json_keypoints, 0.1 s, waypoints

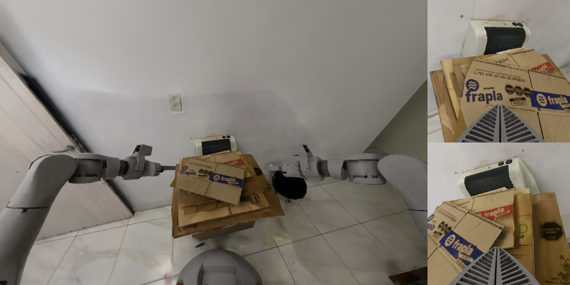R 504 -245 1013, 59 47 -66, 31 -88 -35, 0. L 503 248 1013, 59 -46 -66, -31 -89 34, 0. Base. Camera 52 23 1504, 81 2 -58, 1 -100 -1
{"right": {"points": [432.7, -301.1, 1091.6, 500.4, -236.0, 1016.3, 506.7, -253.7, 1009.3]}, "left": {"points": [431.7, 303.3, 1092.4, 499.8, 238.9, 1016.9, 506.0, 256.6, 1010.0]}, "base": [0.0, 0.0, 0.000]}

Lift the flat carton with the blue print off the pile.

{"right": {"points": [433.0, -301.0, 1091.8, 500.3, -236.0, 1016.0, 506.6, -253.7, 1009.1]}, "left": {"points": [432.2, 304.0, 1092.3, 499.8, 238.9, 1017.0, 506.0, 256.6, 1009.9]}, "base": [9.0, 3.8, -0.004]}
